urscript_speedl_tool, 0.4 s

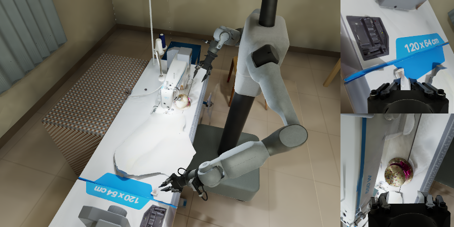R 183 879 1139, -43 85 -31, 89 45 -1, 66. L -46 1025 462, -75 66 4, -54 -64 55, 19. Camera 1068, 0 73 69, 100 0 0

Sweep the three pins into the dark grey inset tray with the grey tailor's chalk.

speedl(in_tool([0.000, 0.000, 0.000, 0.00, 0.00, 0.00]), a=5) # right
rq_move(66) # right
speedl(in_tool([0.017, 0.028, -0.134, 0.00, -0.01, -0.01]), a=5) # left
rq_move(141) # left
